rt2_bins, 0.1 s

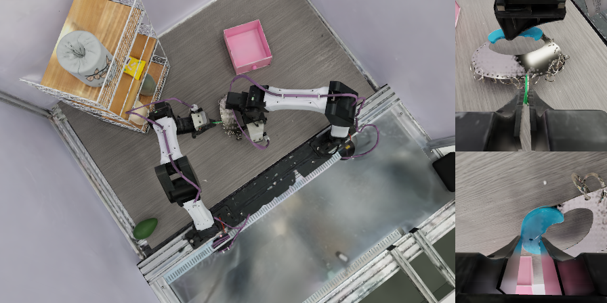R 286 -81 61, 0 0 -100, 35 94 0, 28. L 312 67 98, -35 -88 -31, -93 36 3, 3. Camera 90 154 1181, 9 -6 -99, -58 -81 0

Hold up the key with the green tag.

0 128 128 125 128 128 128 255 128 128 125 127 128 128 255
